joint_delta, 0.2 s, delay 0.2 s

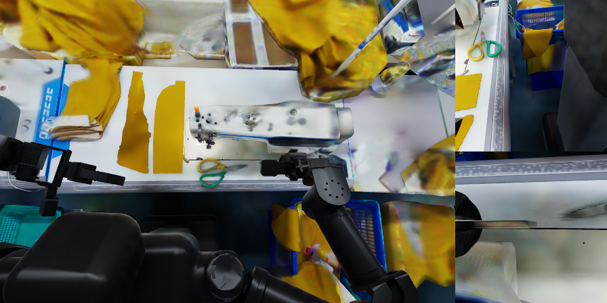R joints 108 -65 -96 -134 -3 18 60, 296 -465 92, 22 1 -98, 98 1 22, 9. L joints 69 103 64 -132 -15 -46 -30, 228 86 156, -14 -70 -70, 15 69 -71, 94. Camera 153 -199 930, 22 -7 -97, -1 -100 7

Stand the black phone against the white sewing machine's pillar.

R503492502513502503503491
